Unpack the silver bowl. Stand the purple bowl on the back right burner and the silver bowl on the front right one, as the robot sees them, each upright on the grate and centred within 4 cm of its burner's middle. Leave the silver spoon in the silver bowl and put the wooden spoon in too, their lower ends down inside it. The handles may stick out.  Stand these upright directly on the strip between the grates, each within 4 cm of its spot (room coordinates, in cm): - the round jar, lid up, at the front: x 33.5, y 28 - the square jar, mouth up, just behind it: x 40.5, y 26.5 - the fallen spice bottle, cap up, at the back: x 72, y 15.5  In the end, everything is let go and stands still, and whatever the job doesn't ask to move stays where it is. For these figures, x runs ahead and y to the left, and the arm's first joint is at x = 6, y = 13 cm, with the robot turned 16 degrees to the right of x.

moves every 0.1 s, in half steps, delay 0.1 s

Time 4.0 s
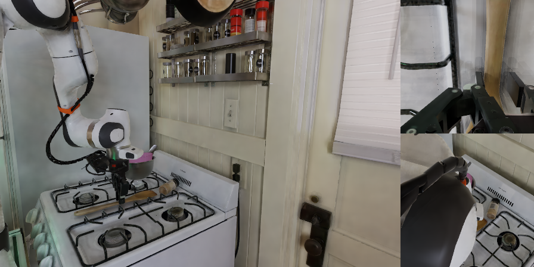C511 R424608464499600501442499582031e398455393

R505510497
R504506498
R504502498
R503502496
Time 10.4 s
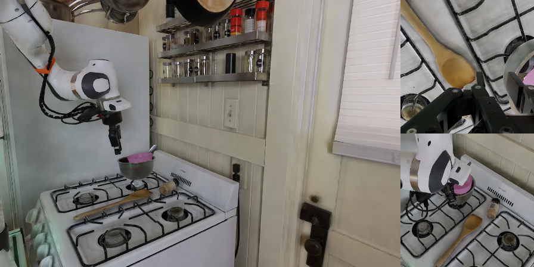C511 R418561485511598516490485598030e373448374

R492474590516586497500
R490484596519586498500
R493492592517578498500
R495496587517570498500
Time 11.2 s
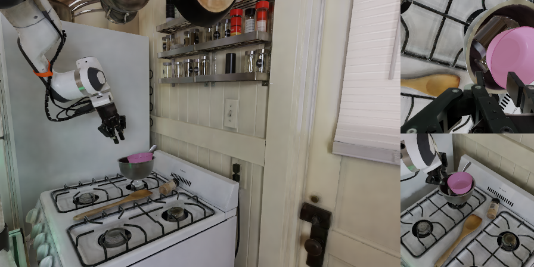C511 R414557504527594519547469583030e379449382

R508502512499512503500
R508500507498510501500
R507500505498508501500
R507500505497508499500
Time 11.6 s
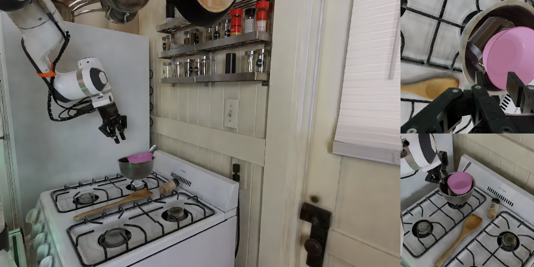C511 R414557505527594519550469581030e381450384

R505500506497506499500
R504502505
R502502504
hold
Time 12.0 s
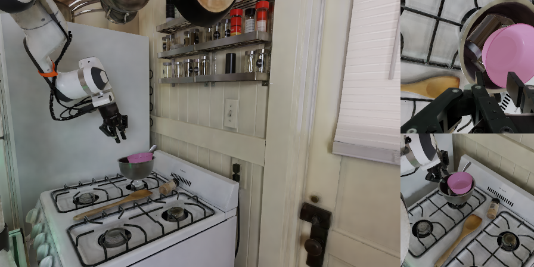C511 R415557505528594518552470580030e382450385

hold
hold
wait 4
R506516499500500500494
R512532503499500498494
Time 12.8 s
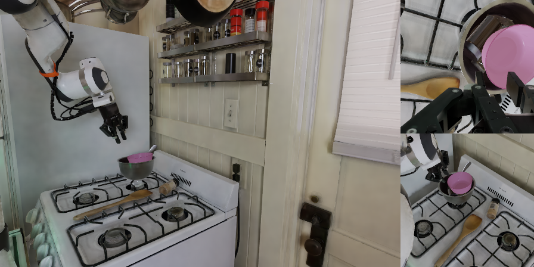C511 R415557506528594517552470580029e384450386

R526568508497500499495
R534600515
R535610521499498503500
R532610529
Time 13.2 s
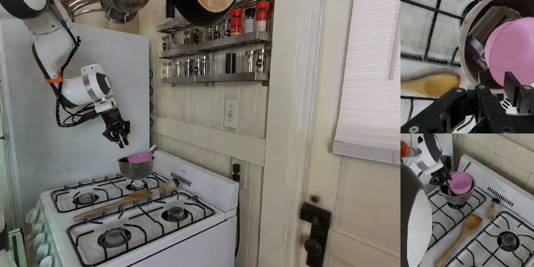C511 R420566505531594514551470581024e389452390

R519590531503498505500
R510572531503498505500
R502552528504498505500
R499538525504498505500
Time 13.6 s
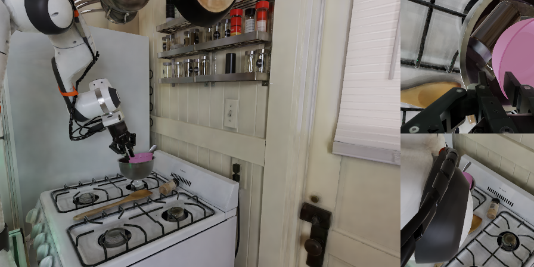C511 R424578507530594513552472581024e398456396

R497528521506498504500
R498522519505498502500
R496516515505498502500
R495512513
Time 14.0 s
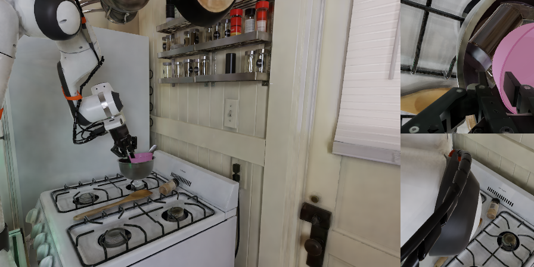C511 R424581508530594513552472581024e400458398

R493508512505498502500
R493508512505498502500
R494508512504498503500
R495508509
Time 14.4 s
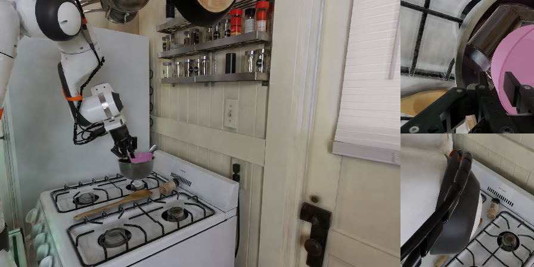C511 R424581509530594515552471581024e400458399

R496506506
R497504504
hold
hold
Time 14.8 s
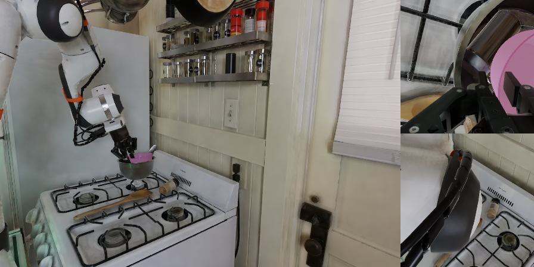C511 R424582509529594515551471581024e400458399

hold
hold
R499498498500498500476
R499498498500498500476
R499498498500498500479
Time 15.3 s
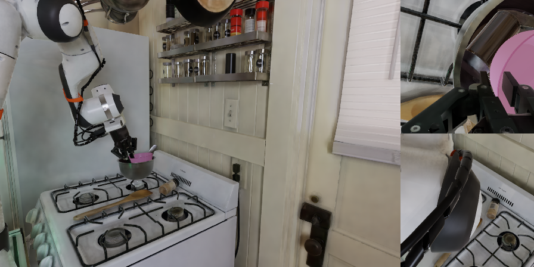C511 R424582510529594516551471581010e401459400

R501498497500500500490
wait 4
R501490497
R501484497
R501466497
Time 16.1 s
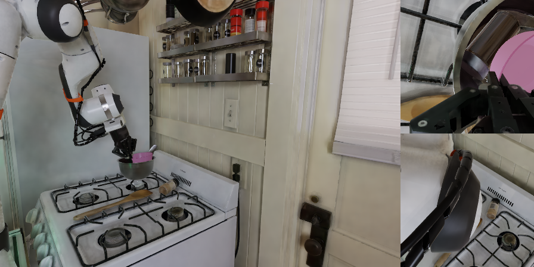C511 R423582510529594516552471580003e400458399

R501450497
R500418496
R498392492
R498380486
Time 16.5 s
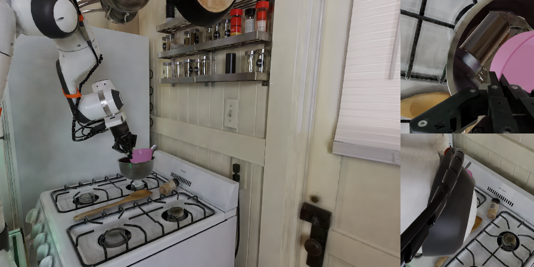C511 R423574511527595518552470580003e397456396

R497378479496498495497
R496402478494498496497
R496426478494500496497
R499460479492500497497
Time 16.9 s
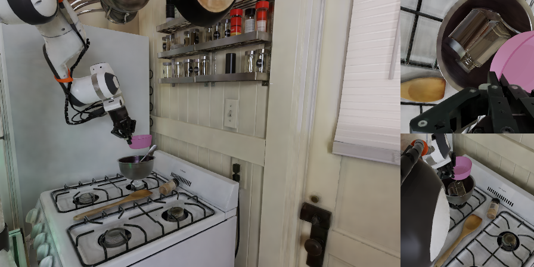C511 R423558511528594519551469580003e390452390

R500482482493500499497
R499496485493500499497
R500500487494500501497
R500500487494500501497
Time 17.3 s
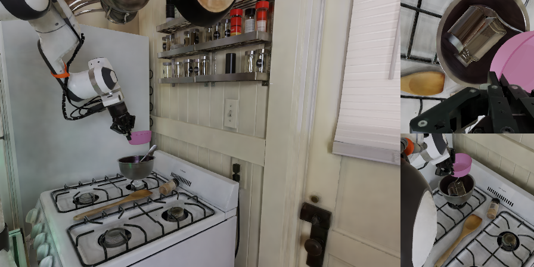C511 R423556510529594519551468580003e388451388

R500500487494500501497
R499498489
R499496494
R498496496
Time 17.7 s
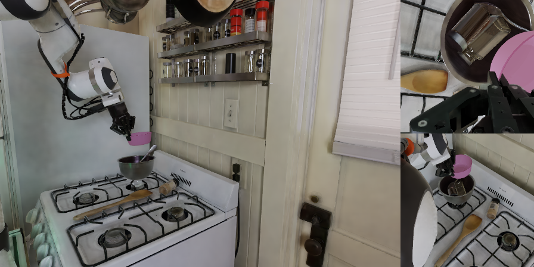C511 R423556509528594516551471581003e388451388

R500494500
hold
hold
hold
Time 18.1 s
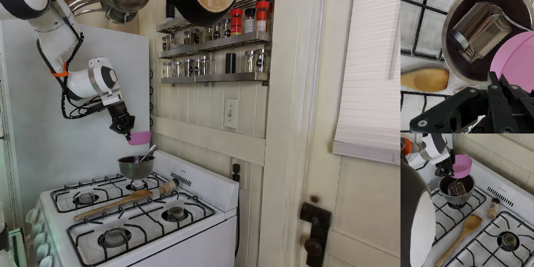C511 R423555509529594516551471581003e387451388

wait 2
R509502491500494500497
R518504482498490501497
R539506461499478503497
R554508441499468503497
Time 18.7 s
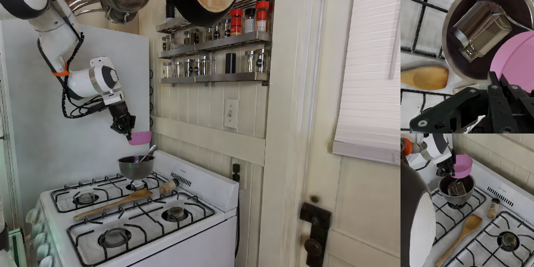C511 R424556507527595515548473584003e387451387

R576508422502456504497
R588508407504448503497
R597510396505444502497
R599512392506442499497
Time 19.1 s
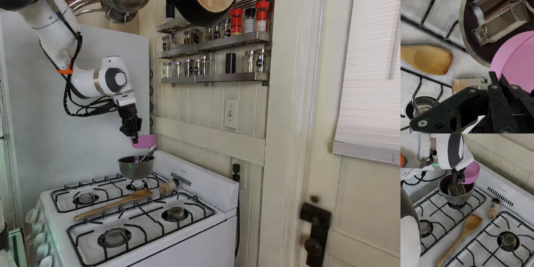C511 R436557496516597520528477593003e384449382

R597518393506442499497
R596524394504442500497
R595532397503444501497
R595536397503446501497
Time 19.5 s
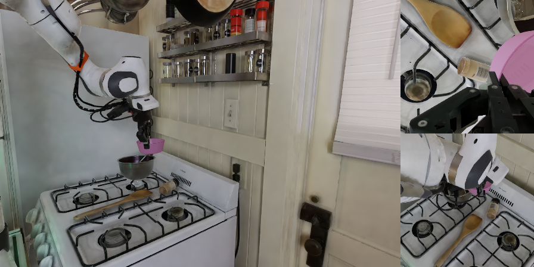C511 R451560480507597525499475597003e383448377

R595544397501446502497
R593552398499446503497
R592560400498448505497
R594568404498448505497
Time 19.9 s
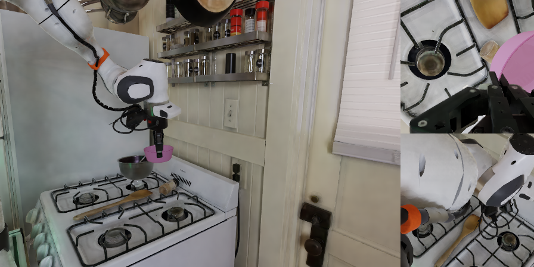C511 R465565464499596526473474593003e388449376

R596576409496450506497
R598582413497452508497
R584596431497460508497
R572608446498468505497
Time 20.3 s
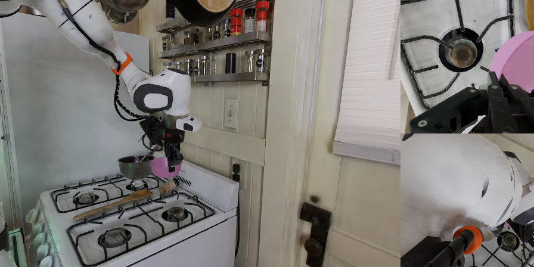C511 R476573451491597524454474585003e397450377

R549608468497480504497
R534602484499486503497
R527584496499494498497
R522568500
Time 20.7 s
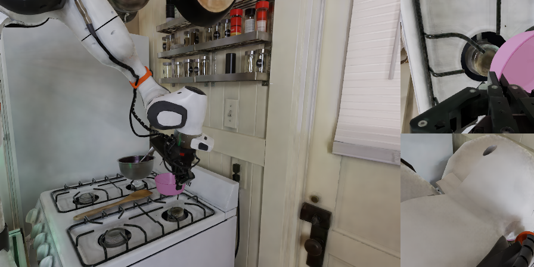C511 R481588445484596523445472578003e409455381

R520554499
R518544500
R517536498
R515530499
